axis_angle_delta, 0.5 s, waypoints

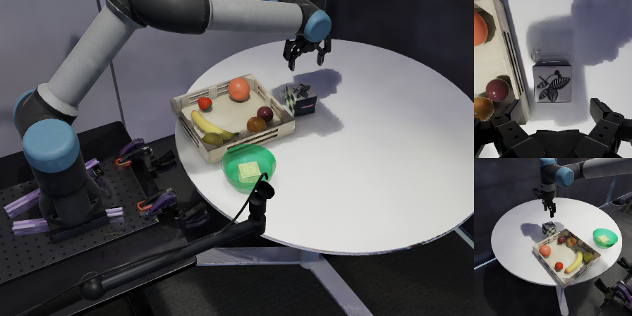R 782 140 172, 0 0 -100, 99 -15 0, 85. Camera -17 -952 1096, 32 63 -70, 89 -46 -1

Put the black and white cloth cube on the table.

position: 0.0 0.0 0.2; rotation: 0.17 -0.20 -0.97 0.6; gripper: 8.5
